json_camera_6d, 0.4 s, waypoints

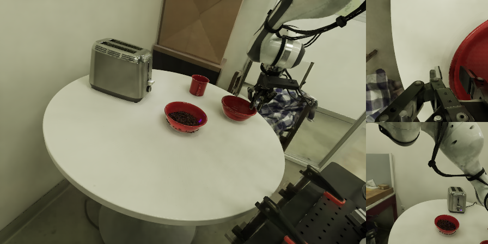R 331 -66 912, -18 81 55, -98 -10 -18, 31. Camera 433, 23 -80 -55
{"arm": {"position": [0.331, -0.066, 0.912], "rotation": [0.090, 0.572, -0.815, -0.980, -0.096, -0.175], "gripper": 0.031}}

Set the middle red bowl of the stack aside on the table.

{"arm": {"position": [0.329, -0.068, 0.909], "rotation": [0.090, 0.570, -0.817, -0.980, -0.098, -0.176], "gripper": 0.030}}
